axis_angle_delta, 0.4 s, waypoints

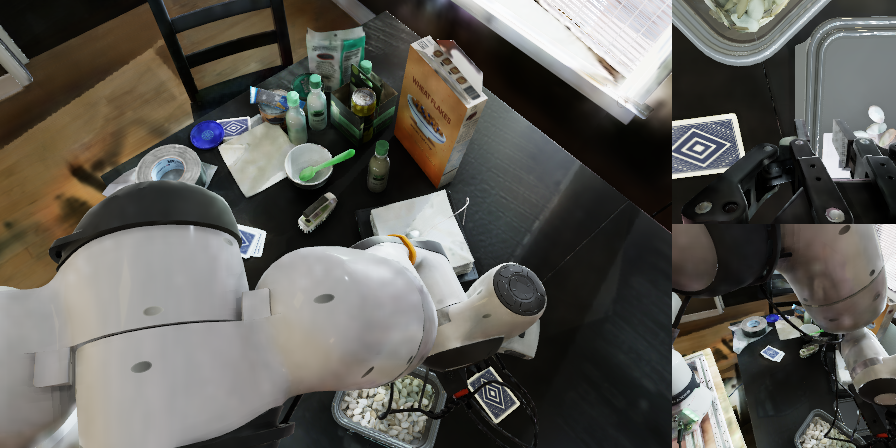R 496 -358 48, -1 0 -100, 38 93 0, 26. Camera 233 -298 901, 33 29 -90, 66 -75 -1

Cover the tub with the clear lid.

position: 0.2 -0.2 -1.9; rotation: -0.28 -0.51 0.81 0.6; gripper: 2.6
